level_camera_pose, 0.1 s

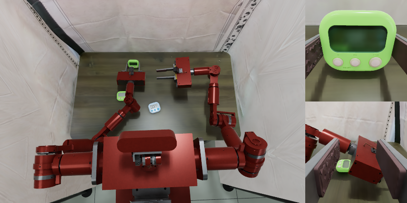R 27 1003 476, -99 10 -3, -3 0 100, 38. L -132 1152 616, 2 40 92, 100 -1 -2, 69. Camera 1202, -1 95 30, 100 1 0
R507751369401510497497500600038 L467788404502540592600499498069

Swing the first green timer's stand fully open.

L467789404498539592600500502054
